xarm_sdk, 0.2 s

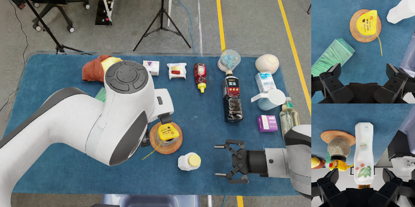R 317 -228 167, 0 86 -50, -100 0 -1, 85. L 398 48 273, -1 0 -100, -94 -33 1, 85. Camera 258 -5 857, 36 2 -93, 7 -100 1
right.set_servo_cartesian([317.5, -227.8, 166.8, -178.8, 59.7, -88.8])
right.set_gripper_position(848)
left.set_servo_cartesian([398.1, 48.3, 273.3, 179.6, -0.1, -70.8])
left.set_gripper_position(849)

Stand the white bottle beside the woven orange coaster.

right.set_servo_cartesian([311.4, -226.3, 173.0, -180.7, 59.8, -90.4])
left.set_servo_cartesian([398.0, 48.4, 273.3, 179.6, -0.1, -70.7])
left.set_gripper_position(850)
